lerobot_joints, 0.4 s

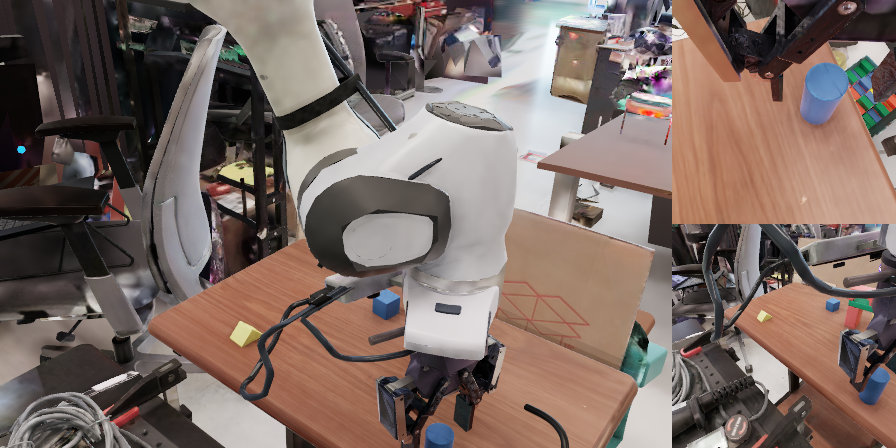R joints 8 24 -23 -137 25 158 69, 467 -160 57, 1 1 -100, -96 27 0, 68. Camera 52 -398 546, 66 60 -46, 67 -74 0
{"j1.pos": 7.7, "j2.pos": 24.5, "j3.pos": -23.2, "j4.pos": -136.6, "j5.pos": 25.3, "j6.pos": 158.3, "j7.pos": 68.7, "grip.pos": 77}

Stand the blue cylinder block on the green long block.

{"j1.pos": 7.9, "j2.pos": 25.9, "j3.pos": -23.1, "j4.pos": -136.1, "j5.pos": 25.3, "j6.pos": 159.0, "j7.pos": 69.0, "grip.pos": 17}
